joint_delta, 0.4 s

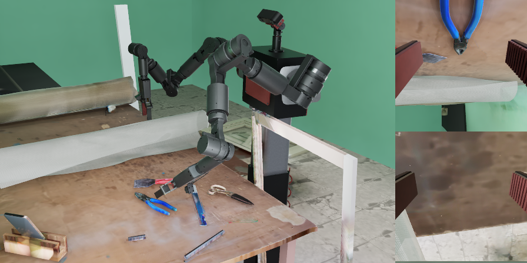R joints -70 61 125 -111 45 143 16, 428 -439 108, -4 -1 -100, 2 -100 1, 86. L joints -36 61 131 -100 91 82 -33, 555 339 81, 38 -66 -65, 87 49 1, 80. Camera 940 1736 842, -32 -88 -34, -94 34 0

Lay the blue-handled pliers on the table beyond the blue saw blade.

done
